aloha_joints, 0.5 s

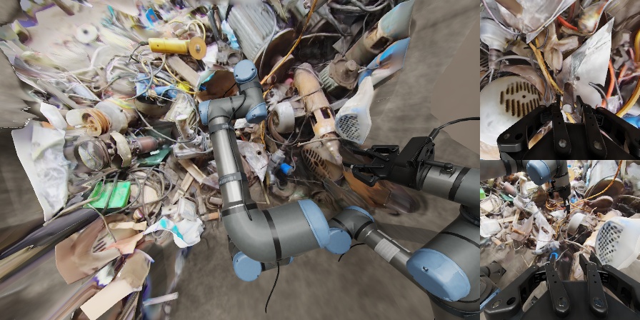R joints -71 -56 -108 -76 98 -14, 369 -184 447, 42 29 -86, 57 -82 0, 50. L joints -89 -124 -73 -78 70 227, 691 -11 148, -8 -34 -94, 71 64 -29, 34. Camera 401 223 923, 7 -11 -99, -21 -97 9
[-1.562, -2.158, -1.281, -1.367, 1.228, 3.957, 0.39, -1.236, -0.984, -1.879, -1.335, 1.712, -0.249, 0.57]

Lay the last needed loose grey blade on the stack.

[-1.567, -2.160, -1.297, -1.345, 1.227, 3.951, 0.00, -1.236, -0.984, -1.879, -1.335, 1.712, -0.249, 0.57]
